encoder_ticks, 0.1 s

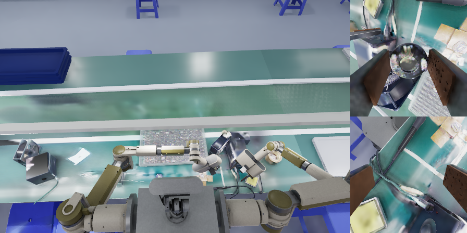R joints -27 8 -108 108 68 -113, 270 -389 113, -21 43 -88, 79 60 11, 83. L joints 17 107 -75 117 -62 -110, 299 -243 168, 13 -48 -86, -23 83 -50, 44. Camera -106 8 1372, 54 -2 -84, -4 -100 0
1744,2141,819,3281,2818,764,83,2242,3270,1200,3379,1342,801,44

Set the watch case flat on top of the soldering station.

1757,2175,829,3415,2793,862,84,2242,3272,1198,3378,1341,799,39
